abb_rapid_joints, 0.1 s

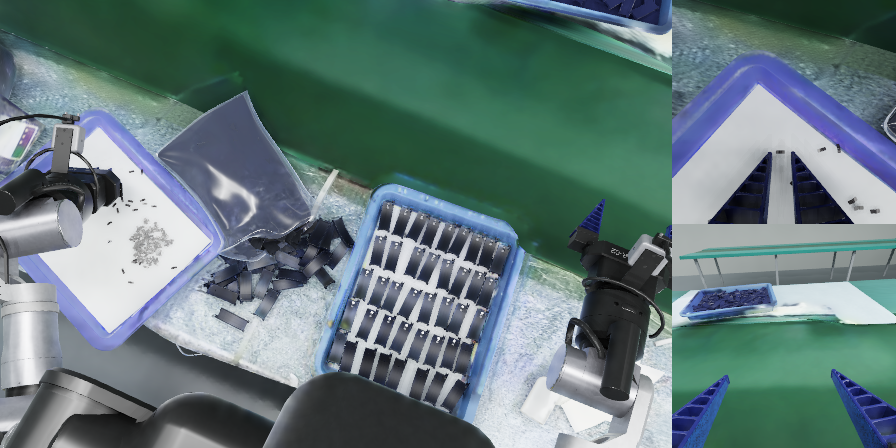R joints -8 -14 -2 -90 -12 15 -87, 543 -301 137, 97 -1 -24, -1 -100 -1, 103. L joints 5 23 32 -90 35 55 105, 327 531 20, 58 18 -79, 30 -95 0, 21. Camera 135 22 1155, 22 9 -97, 38 -93 0
T_ROB_R: MoveAbsJ [-8.4,-14.0,-2.0,-90.2,-12.1,15.4,-87.0], vmax, fine, tool0;
T_ROB_R: g_MoveTo 103.4;
T_ROB_L: MoveAbsJ [5.1,22.5,31.7,-90.0,35.4,54.8,105.3], vmax, fine, tool0;
T_ROB_L: g_MoveTo 20.6;

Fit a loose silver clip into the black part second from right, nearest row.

T_ROB_L: MoveAbsJ [4.9,22.5,31.6,-89.4,35.4,54.3,105.6], vmax, fine, tool0;
T_ROB_L: g_MoveTo 20.4;
